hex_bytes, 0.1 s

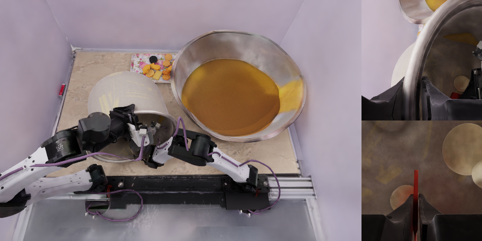R -232 877 435, -37 1 93, -3 100 -2, 5. L -129 641 356, 61 35 71, 13 84 -53, 19. Camera 965, 4 89 45, 100 -4 0

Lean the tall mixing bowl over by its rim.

7AA7C080D819812819FFF800800800800800800FFF
